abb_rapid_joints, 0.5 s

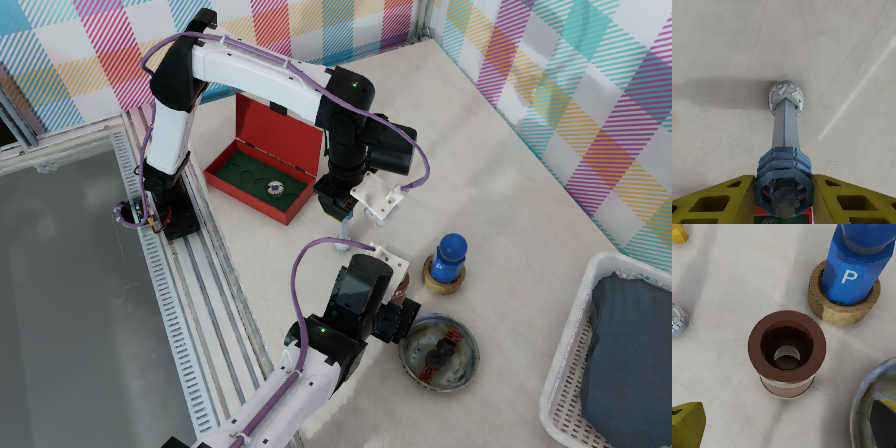R joints 36 65 33 -9 0 1, 266 -114 121, 61 43 -67, 58 -81 0, 78. L joints -42 113 102 -78 -1 18, 281 55 133, 0 0 -100, -87 -50 0, 26. Camera 46 -413 865, 23 50 -83, 91 -42 0
T_ROB_R: MoveAbsJ [36.1,65.2,32.6,-9.0,-0.4,0.8], vmax, fine, tool0;
T_ROB_R: g_MoveTo 78.3;
T_ROB_L: MoveAbsJ [-42.3,113.0,101.7,-78.4,-0.6,18.4], vmax, fine, tool0;
T_ROB_L: g_MoveTo 25.5;

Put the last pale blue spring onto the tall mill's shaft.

T_ROB_R: g_MoveTo 78.8;
T_ROB_L: MoveAbsJ [-42.3,113.3,102.0,-78.8,-0.6,18.4], vmax, fine, tool0;
T_ROB_L: g_MoveTo 23.0;
